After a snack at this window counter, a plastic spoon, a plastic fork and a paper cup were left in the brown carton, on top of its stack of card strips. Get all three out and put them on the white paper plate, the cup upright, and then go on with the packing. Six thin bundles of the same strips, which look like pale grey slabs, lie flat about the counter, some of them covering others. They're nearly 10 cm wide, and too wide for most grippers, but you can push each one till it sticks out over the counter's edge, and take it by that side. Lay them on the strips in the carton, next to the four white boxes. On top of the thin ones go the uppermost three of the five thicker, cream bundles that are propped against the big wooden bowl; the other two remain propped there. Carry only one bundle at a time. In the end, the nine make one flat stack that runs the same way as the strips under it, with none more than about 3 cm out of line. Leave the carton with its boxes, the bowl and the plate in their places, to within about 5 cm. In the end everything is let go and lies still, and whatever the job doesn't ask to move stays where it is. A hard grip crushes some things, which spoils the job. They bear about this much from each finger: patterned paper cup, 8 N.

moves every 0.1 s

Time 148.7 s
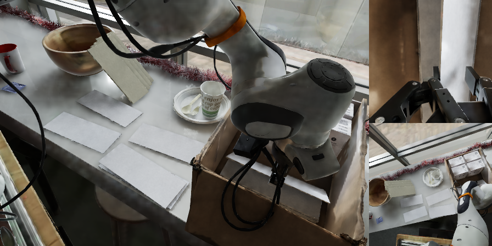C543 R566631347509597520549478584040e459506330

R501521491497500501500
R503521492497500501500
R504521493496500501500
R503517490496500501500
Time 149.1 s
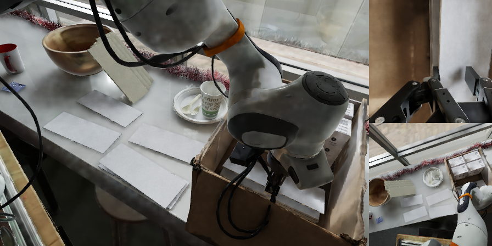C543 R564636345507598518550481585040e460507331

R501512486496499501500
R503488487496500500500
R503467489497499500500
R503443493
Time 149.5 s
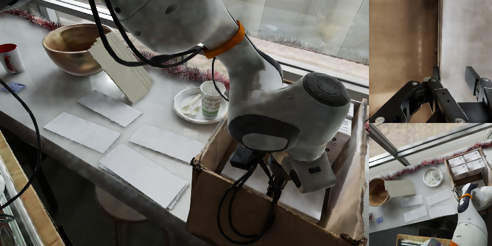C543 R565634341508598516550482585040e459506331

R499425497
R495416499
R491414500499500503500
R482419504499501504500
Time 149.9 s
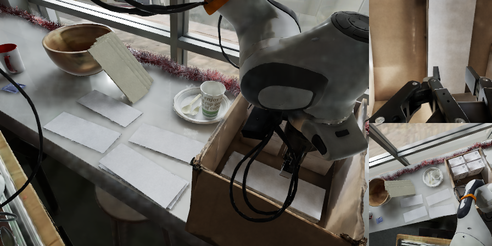C543 R566610341509598516548482586040e452495332

R473425509498502504500
R464444515498503504500
R457461519498503504500
R453474520497503504500
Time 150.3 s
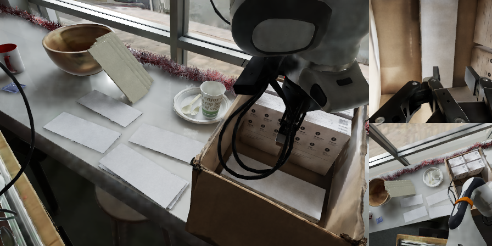C543 R559593347508598516549482585040e442484334

R462485513497503504500
R462491512497503503500
R461495513497503502500
R459497516496504501500
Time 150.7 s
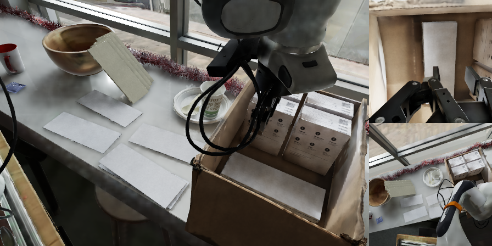C543 R547591353505599516551484584040e434478335

R468497513496503500500
R467499513496503500500
R465502513496503500500
R462505514496503500500
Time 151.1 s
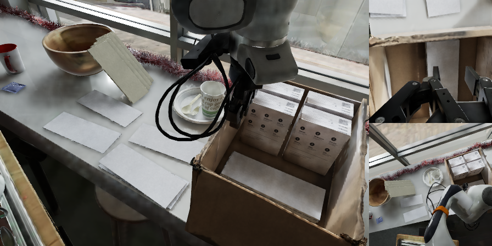C543 R536593358504599514553486583040e428474336

R470504511496503500500
R470507510496502500500
R469510509495502500500
R466514509495502500500
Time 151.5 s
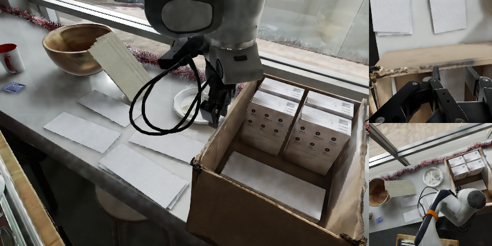C543 R525597362503599512555489583040e423472337

R473510508496502499500
R474513508496502499500
R473515507496502500500
R470520507495502500500
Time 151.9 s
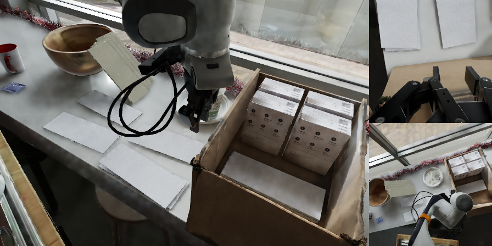C543 R515603364501600509556492583040e420470338

R478515506496501500500
R478516507496501500500
R477518507496501500500
R474521508495501500500
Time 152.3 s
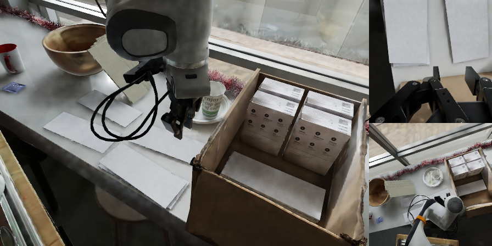C543 R505611366499600506556496583040e419470339

R480516508496501499500
R479517509496501499500
R478520509496501499500
R475524510496501500500
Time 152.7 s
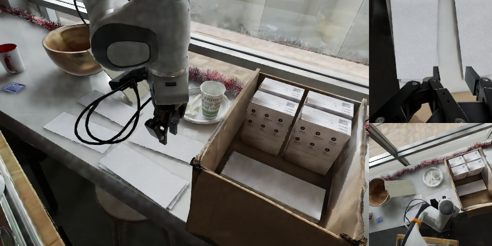C543 R496618367499600502557499582040e419470340

R482519509496501500500
R483523510496501500500
R484527510496501500500
R482533511496501500500
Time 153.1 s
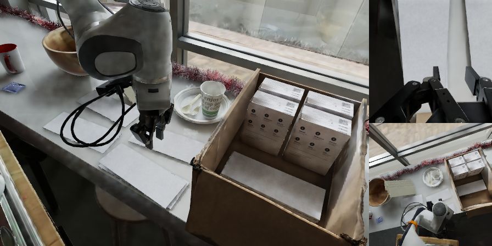C543 R487625369497600499557502582040e420471342

R489527509
R496529508
R503529506
R506529505
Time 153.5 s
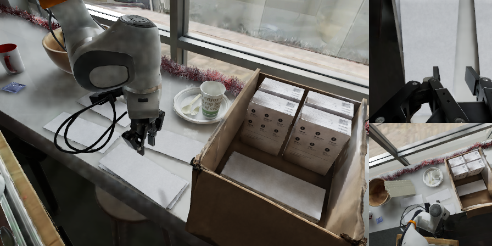C543 R481632370497600498558504582040e424473345

R508523504
R510521505
R512519506
R513517506
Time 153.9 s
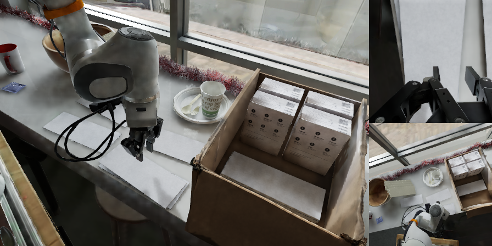C543 R480638369497600498558504582040e428476348

R514517507
R515516507
R515515508
R515515508
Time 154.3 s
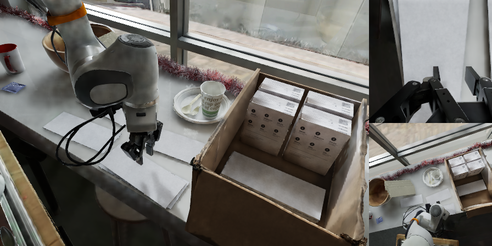C543 R480641369497600497558504582040e430478349

R515515508
R515513508
R515510508
R515507509
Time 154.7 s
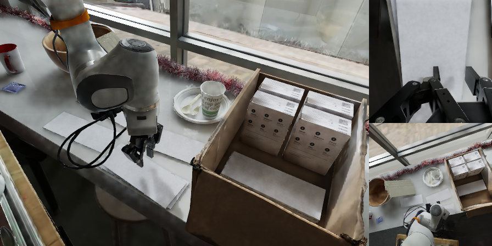C543 R480643369497600497557504582040e432480350

R515506509
R514505509
R512505507
R507504504
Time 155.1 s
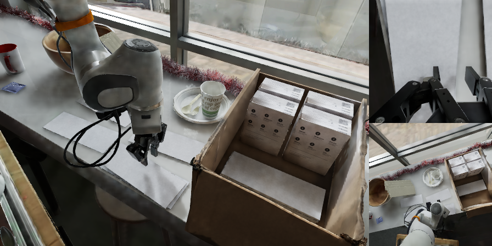C543 R483644371498600497558503582040e434481351

R503503502
hold
hold
R498498499
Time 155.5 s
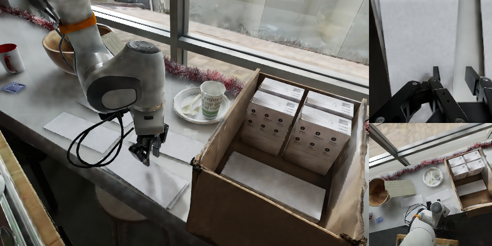C543 R484645371498600497558504582040e435482352

R498498499
R498498499
R498498499
R498498499
R498498499
R498498499
R498497499
R499497500
R499497500
R499497500
R499498500
R499498500
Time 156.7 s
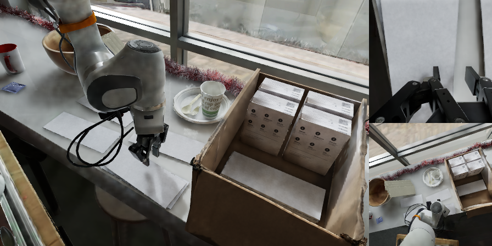C543 R484645371498600497558504581040e435482351

hold
hold
hold
hold
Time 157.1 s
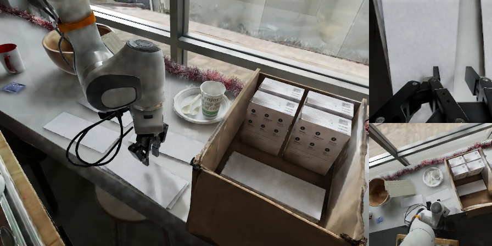C543 R484644371498600497558504581040e434482351

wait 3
R500505500
R500510500
R500513500
R501516500
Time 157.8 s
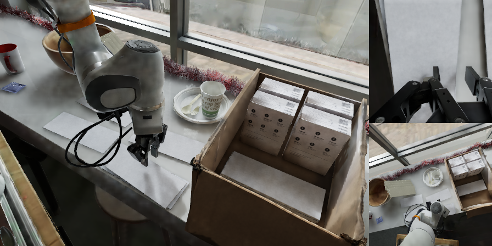C543 R483645370497600496558505581040e434482351

R502516501
R504515502
R506513503
R507512503
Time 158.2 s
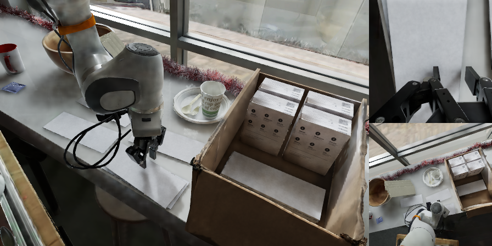C543 R482646370496600496558506581040e435483352

R507511504
R508511504
R506509501
R503507499
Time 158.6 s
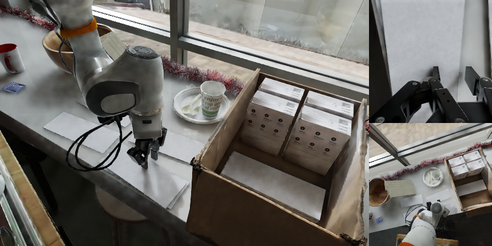C543 R483648370497600497558504581040e437484353

R501503496
R499500495
R498500493
R497500491
R496499490
R495499488
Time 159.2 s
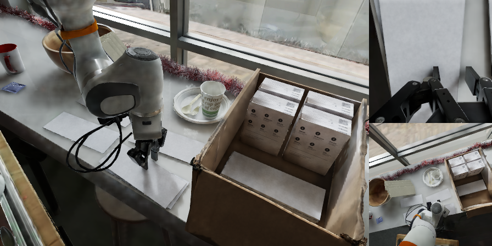C543 R483649370498600497558504581040e437484353

R493499485
R491499482
R489498478
R487498475
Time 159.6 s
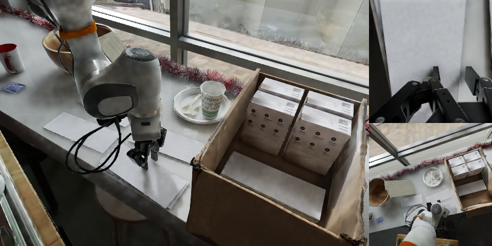C543 R483648370499600498558502582040e437484352

R486499474
R485499474
R484499475
R484499476
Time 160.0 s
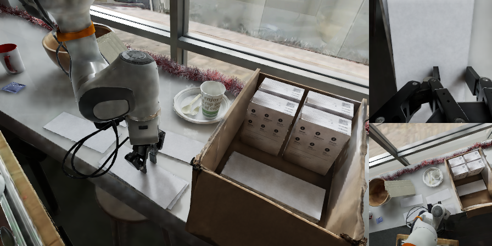C543 R482648367500600498558502581040e437484351

R484499477498501503500
R484499478498501503500
R485499480498500503500
R485499481498500503500
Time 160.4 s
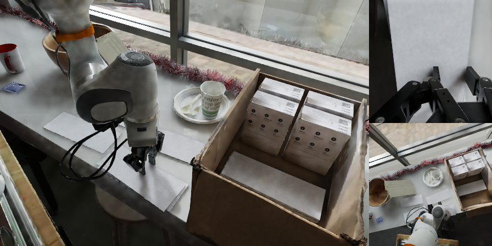C543 R481648366499600498558502581040e437484351

R485499481
R486499482
R486499482
R486499483
R487499485
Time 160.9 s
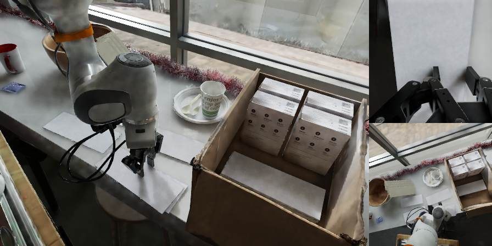C543 R480648364499600497558503581040e437483350

R489499488
R491499491
R494499494
R497499498
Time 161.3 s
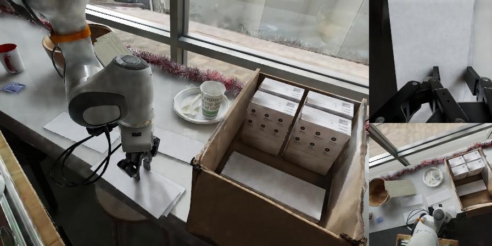C543 R478648361497600496558505581040e436483350

hold
R500499502
R500499502
R500499502
R500499502
R500499502
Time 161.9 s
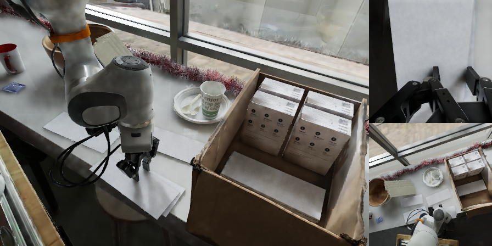C543 R478649360497600496558505581040e436483349

R501499503
R502499503
R502499503
R502499503
R502499503502500498500
R503499503503500498500
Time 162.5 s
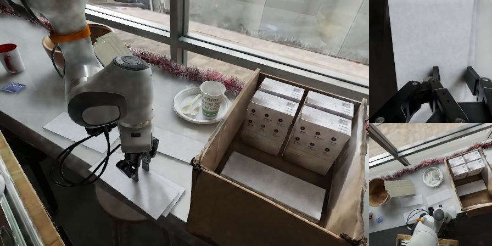C543 R477649360496600496558505581040e436483349

R502499502502500498500
R501499501502500498500
R500499499502500497500
R499499498502500497500
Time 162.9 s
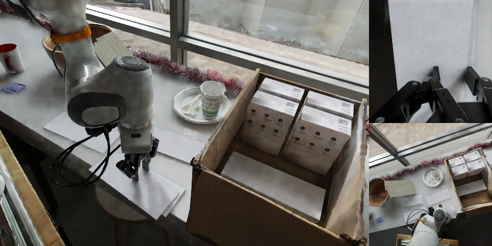C543 R477649360496600497558505581040e437482349

R498499496502500497500
R497499495
R498500495
R499500497
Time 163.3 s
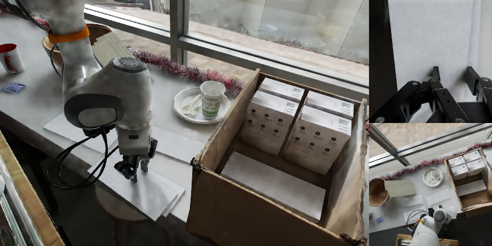C543 R476648359496600497558504581040e436482348

R500500498
hold
hold
hold
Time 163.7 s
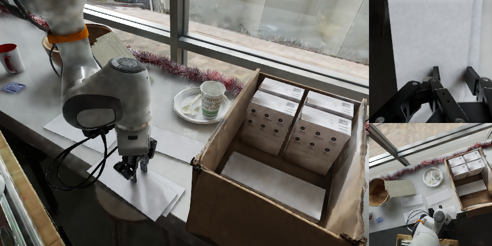C543 R476648359497600498558504581040e437482348

hold
hold
hold
hold
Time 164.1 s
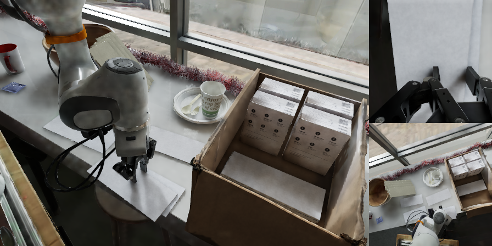C543 R476648359499600499558502581040e437482347

hold
hold
R502496503499500500518
R504493506499500500518
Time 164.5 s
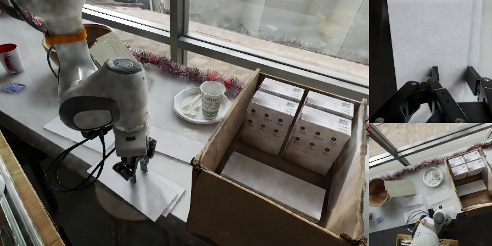C543 R476648359499600499559502581046e436482347

R504481507499500500516
R504468507499500501507
R502457506
R501450505
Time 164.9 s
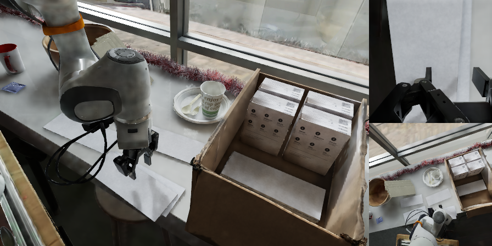C543 R478642360499600498559502581058e431478346

R499460504
R497473503
R495486503
R495494502
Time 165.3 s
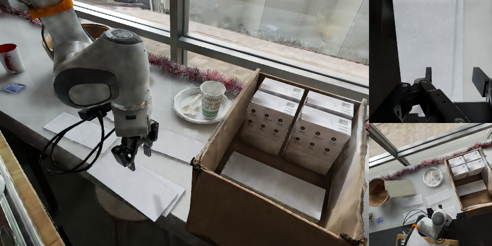C543 R478634360499600499559501581058e424473343

R497497503
R499497503
R500497503
R502497503
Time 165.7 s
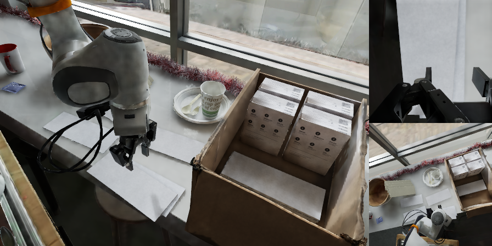C543 R477634360498600498558503581058e423473344

R503497502
R503499501
R503500501
hold
